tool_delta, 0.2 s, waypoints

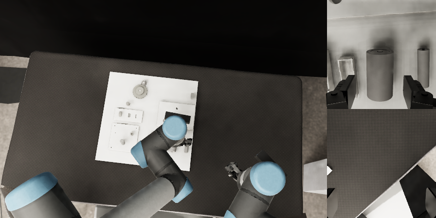R 237 1065 45, 1 100 -2, 65 -2 -76, 85. L 33 1310 220, 0 100 0, 98 0 -20, 47. Camera 1381, 0 97 26, 100 0 0

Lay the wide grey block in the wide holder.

L499500509500500500499
